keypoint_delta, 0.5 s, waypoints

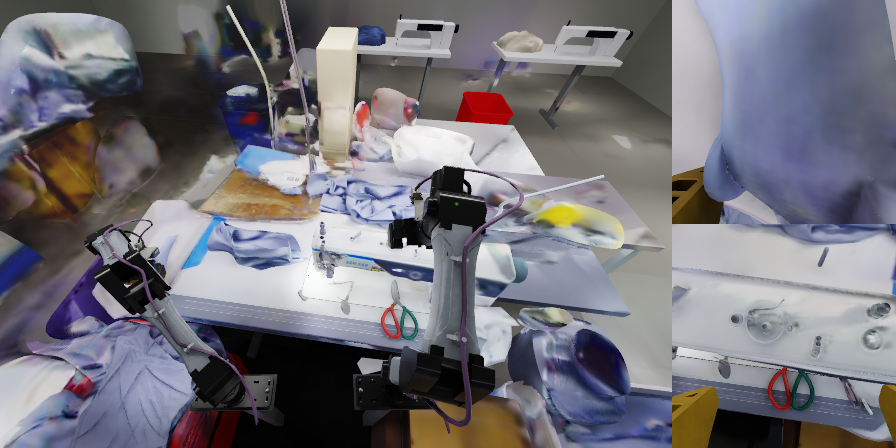R 202 509 401, 1 88 47, 100 -1 1, 93. L -651 823 459, -3 100 -1, 99 3 14, 61. Camera 828, 0 75 66, 100 -1 0

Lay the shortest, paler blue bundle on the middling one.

R500500500 L597310506385497507469474540
